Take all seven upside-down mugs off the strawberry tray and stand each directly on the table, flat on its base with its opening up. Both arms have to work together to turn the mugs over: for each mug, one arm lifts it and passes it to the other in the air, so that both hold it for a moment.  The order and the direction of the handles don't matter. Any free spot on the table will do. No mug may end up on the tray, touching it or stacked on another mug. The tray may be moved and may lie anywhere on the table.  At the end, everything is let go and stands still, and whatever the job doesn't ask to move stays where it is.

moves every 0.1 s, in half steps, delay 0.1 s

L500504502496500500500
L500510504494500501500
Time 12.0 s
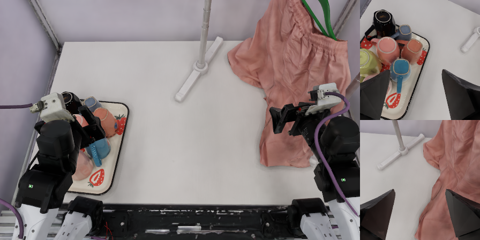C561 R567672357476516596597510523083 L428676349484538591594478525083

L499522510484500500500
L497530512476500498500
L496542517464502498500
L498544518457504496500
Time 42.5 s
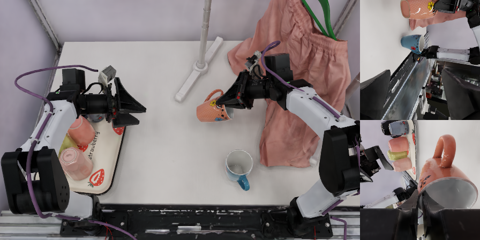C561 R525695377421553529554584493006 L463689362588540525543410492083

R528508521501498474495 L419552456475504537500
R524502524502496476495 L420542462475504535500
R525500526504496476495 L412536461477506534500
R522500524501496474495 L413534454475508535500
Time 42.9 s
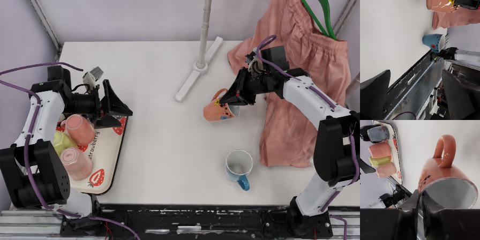C561 R528700381430566528567574492006 L451692362578557526560420494083

R518498522502496476495 L417530454473508531500
R516498521501496474495 L415526452473510531500
R516500517499496472495 L413524450471512533500
R514496515499496474495 L423522449473512529500
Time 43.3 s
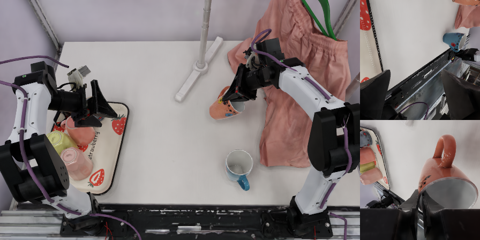C561 R531704385441576527578562493006 L436694362565572526575434494083

R516496517499496472495 L419522450471512531500
R518496516499496470495 L418520448471512531500
R517494512499498474495 L431518451470510525500
R517496512499498470495 L425520451471512529500
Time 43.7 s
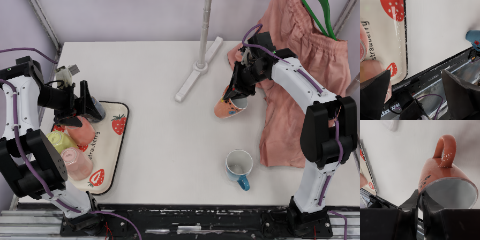C561 R532707389454585526587549494006 L423694362549584524587451493083

R521496512497498468495 L423522449469512533500
R517492510497498474495 L439520452470512525500
R519494510497498470495 L433522452469512527500
R523496506497500466495 L431524453467512531500
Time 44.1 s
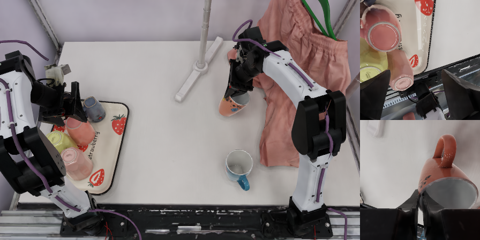C561 R534709391468592524594534495006 L412695361532592520595469492083

R519490504497500474495 L445524455468510523500
R519492504497500472495 L445526455468512523500
R520494500495500472495 L449528457470512523500
R522492504497500472495 L448528459470512523500
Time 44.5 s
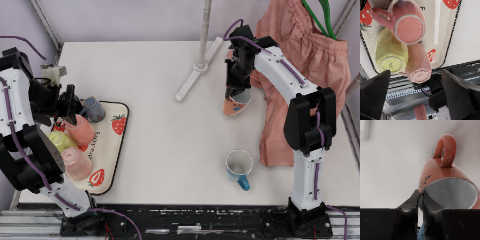C561 R535711393482596522598520496006 L403696360517597515598485490083

R518492500498500480495 L462526460471508515500
R520492496496500482495 L469530467475508511500
R520490496497502486495 L475532470477508508500
R516490502499502486495 L477534472477508506500
